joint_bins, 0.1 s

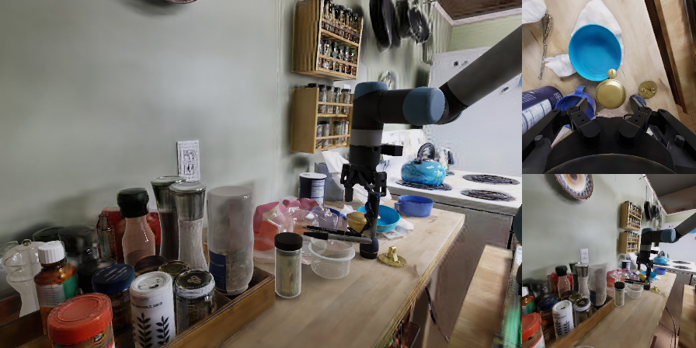R joints -192 -95 133 -129 -90 104, 394 54 98, 1 0 -100, -90 43 0, 85. Camera 91 744 320, 68 -71 -20, -72 -69 1

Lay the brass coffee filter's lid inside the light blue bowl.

128 128 128 128 128 128 255
